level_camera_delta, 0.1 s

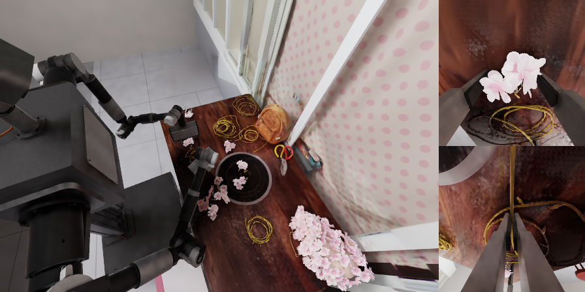R -78 945 450, 2 96 27, -70 21 -68, 2. L -185 957 606, 4 100 -1, 96 -4 29, 59. Camera 971, 0 85 52, 100 0 0

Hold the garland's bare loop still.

R498500500500499500498 L502499497499499499494
